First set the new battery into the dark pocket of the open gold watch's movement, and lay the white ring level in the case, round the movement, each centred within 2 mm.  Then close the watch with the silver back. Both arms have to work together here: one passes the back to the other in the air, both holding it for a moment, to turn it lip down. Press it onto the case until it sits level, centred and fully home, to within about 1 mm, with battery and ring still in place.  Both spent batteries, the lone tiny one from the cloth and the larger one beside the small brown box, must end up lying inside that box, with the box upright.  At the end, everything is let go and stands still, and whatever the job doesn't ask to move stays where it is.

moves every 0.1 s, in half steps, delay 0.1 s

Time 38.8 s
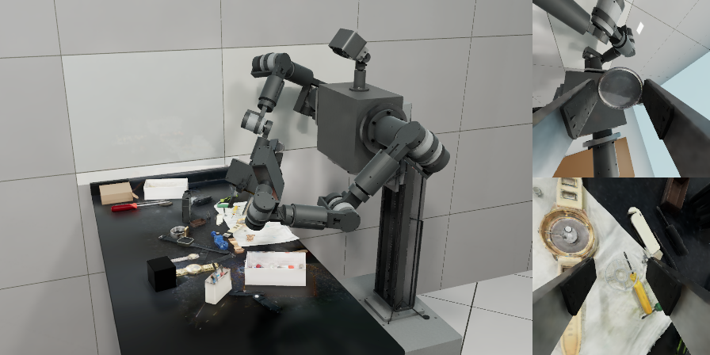C520 R475697702465591479415478548054e513575761 L510626667520459589473410465047e559663613

R499504502
Re485504505
Re487504506
hold
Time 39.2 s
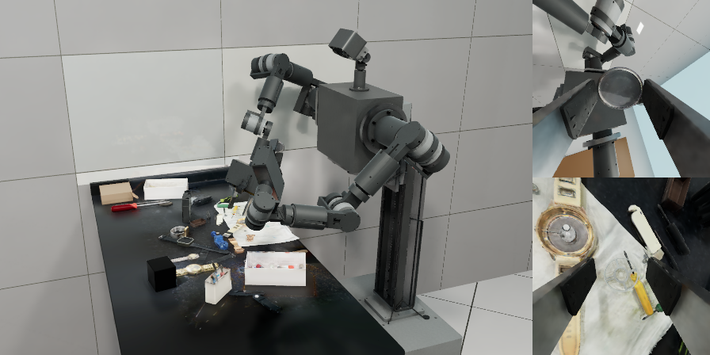C520 R475697702465591479415478548054e511575762 L510626667520459589473410465047e559663613

hold
hold
hold
hold
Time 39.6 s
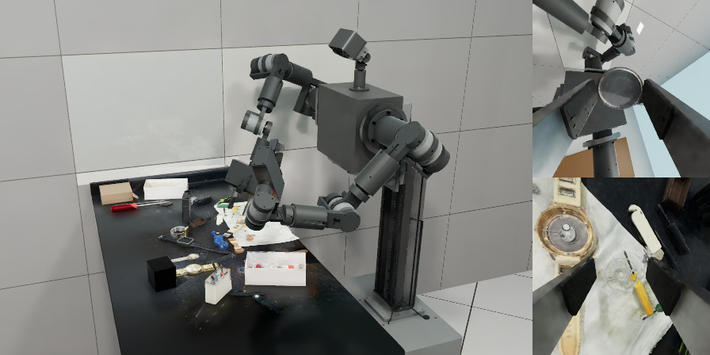C520 R475697702465591479415478548054e511576762 L510626667520459589473410465047e559663613

R500502500
R500504500
R500506500
R500506500
R500504500e485506507
R498504499e482506508
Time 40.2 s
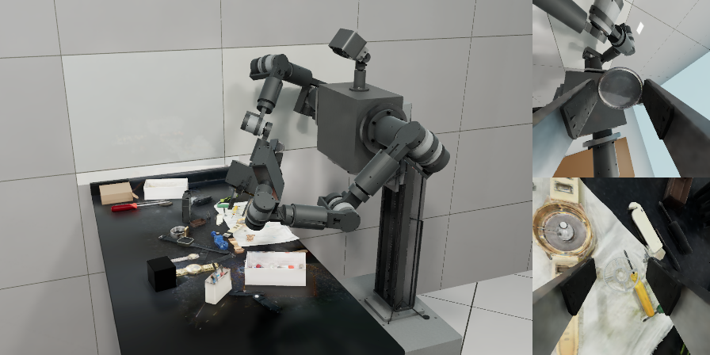C520 R475698702465591479415478548054e510576762 L510626667520459589473410465047e559663613

R497506501
R499506502
R500504500
R500504500
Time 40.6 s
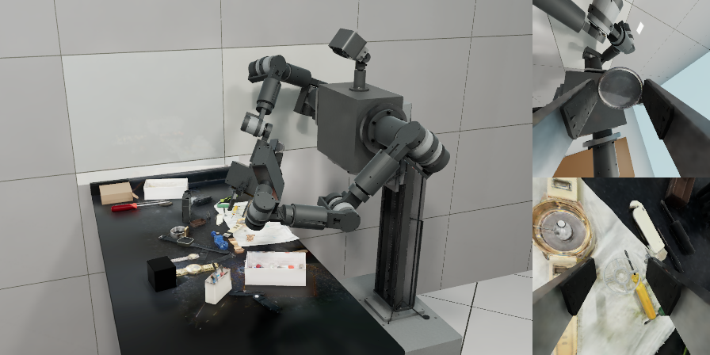C520 R474699702465591479415478548054e508577762 L510626667520459589473410465047e559663613

Re487504506
Re487504506
hold
hold
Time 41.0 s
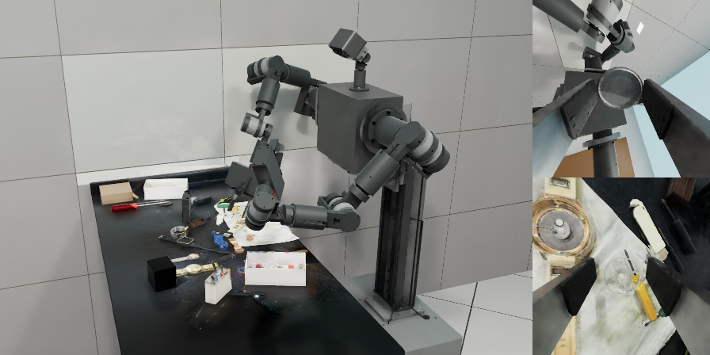C520 R474699702465591479415478548053e507578763 L510626667520459589473410465047e559663613

hold
hold
hold
hold
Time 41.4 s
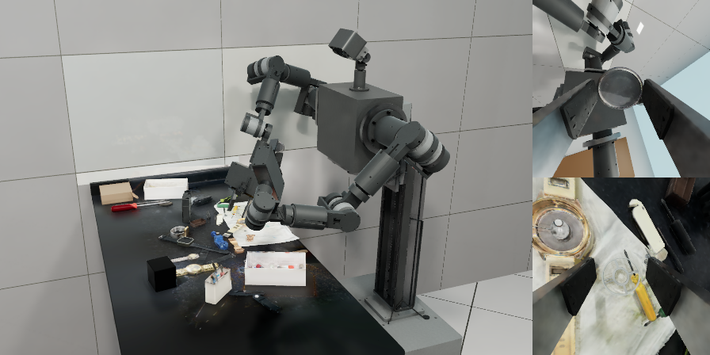C520 R474699702465591479415478548053e507578763 L510626667520459589473410465047e559663613

hold
R500500500500500500495
R500500500500500500495
R500500500500500500494
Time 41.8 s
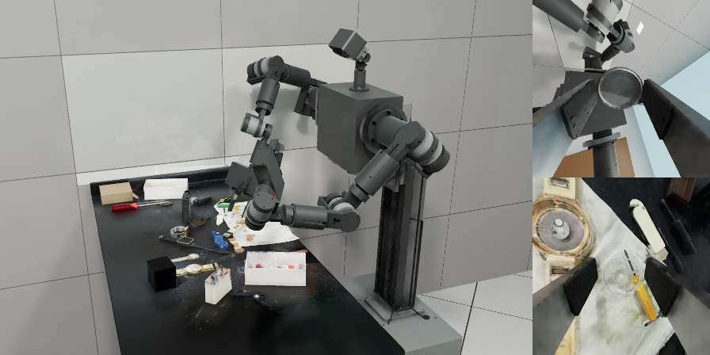C520 R474699702465591479415478548049e507578763 L510626667520459589473410465047e559663613

R500500500500500500494
R500500500500500500494
R500500500500500500494
R500500500500500500495
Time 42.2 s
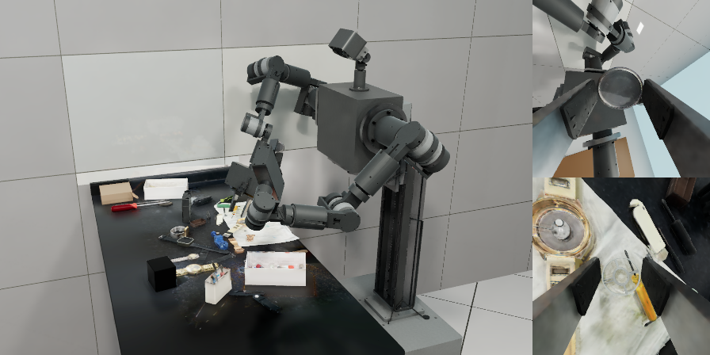C520 R474699702465591479415478548042e507578763 L510626667520459589473410465047e559663613

hold
hold
R500500500500500500507
hold
hold
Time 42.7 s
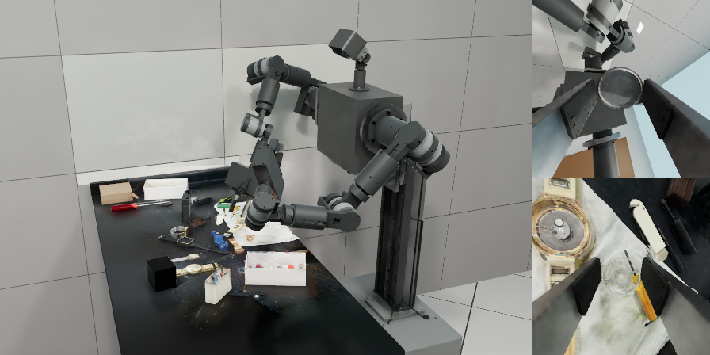C520 R474699702465591479415478548042e507578763 L510626667520459589473410465047e559663613

hold
R500490500
R500480500
R502470490495500496500
R505462481492500493500
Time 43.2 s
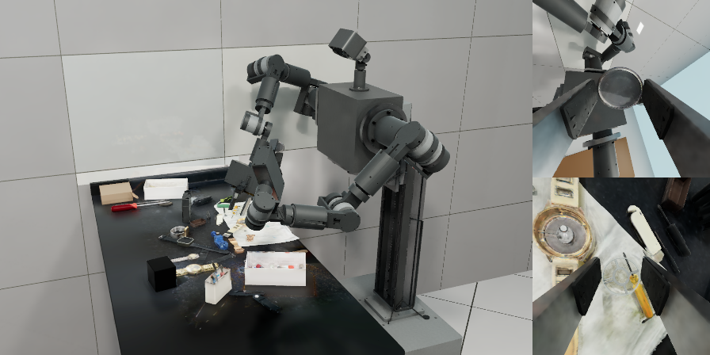C520 R474696701466591478415480548042e506577764 L510626667520459589473410465047e559663613

R513476464489498490500
R520492452485498488500e465520515
R523500444484498486500e462530511
R522500440484496486500
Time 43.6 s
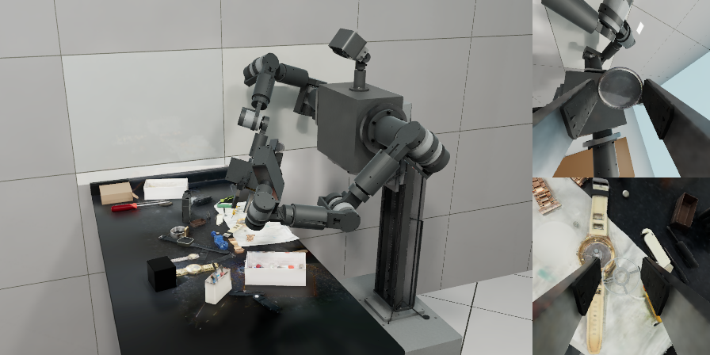C520 R478693692474591468413492548042e501578768 L510626667520459589473410465047e559663613

R518504458489498490500
R512506474494498493500
R507506488
R501506496
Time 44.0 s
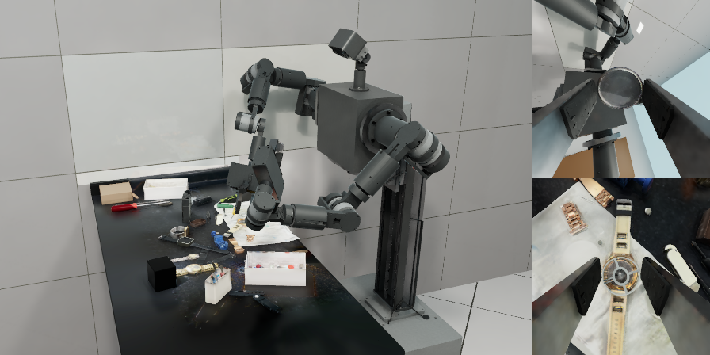C520 R481693685480591463412499547042e497582768 L510626667520459589473410465047e559663613

R500506500
R501504498
R500504500
R500504500e490508505
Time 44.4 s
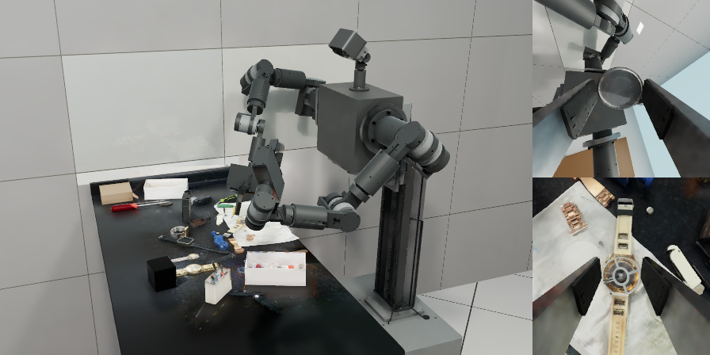C520 R481694685480591463412500547042e497583768 L510626667520459589473410465047e559663613

R500504500e490510505
R500504500
R500504500
R500504500
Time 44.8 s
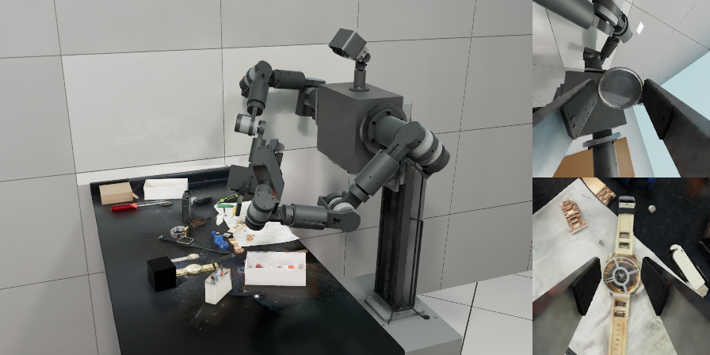C520 R481695685480591463412500547042e496584768 L510626667520459589473410465047e559663613

R500504500
R500504500
hold
hold
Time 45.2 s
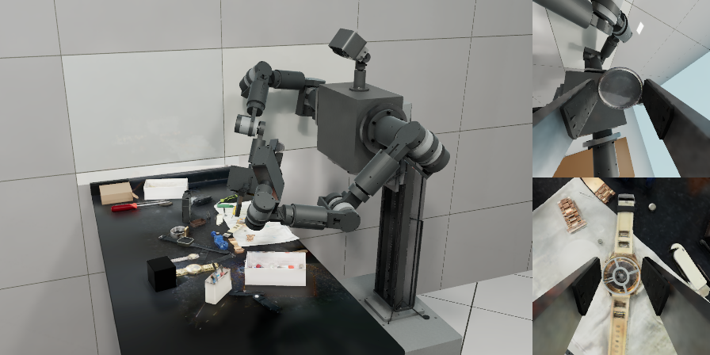C520 R481696685480591463412500547042e496585768 L510626667520459589473410465047e559663613

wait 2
R500502500
R500504500
R499506502
R499506502
hold
R500502500
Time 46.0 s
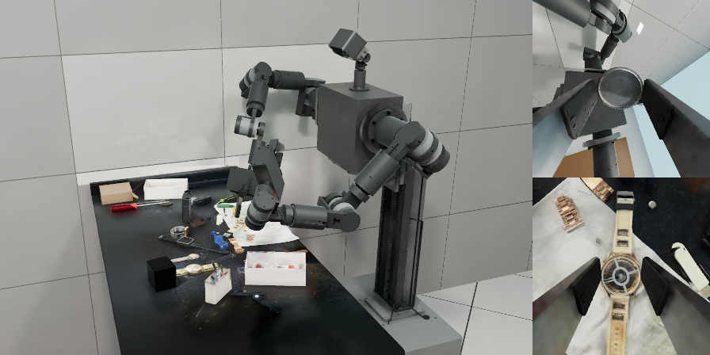C520 R481697685480591463412500547042e495585768 L510626667520459589473410465047e559663613

R500504500
R500506500e490510505
R498506499e490512505
R500504500
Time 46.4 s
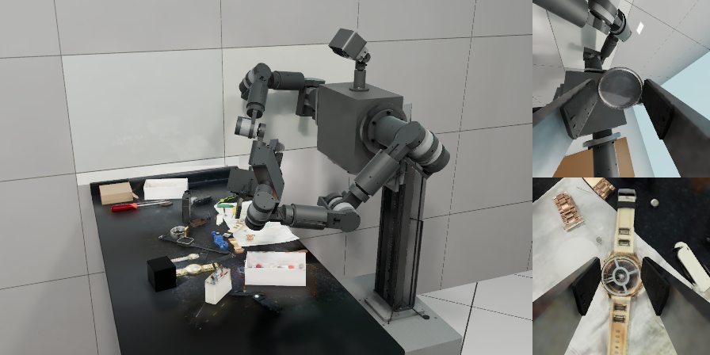C520 R481697685480590462412500547042e495586768 L510626667520459589473410465047e559663613

hold
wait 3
R499502502
R499502504
R499502504
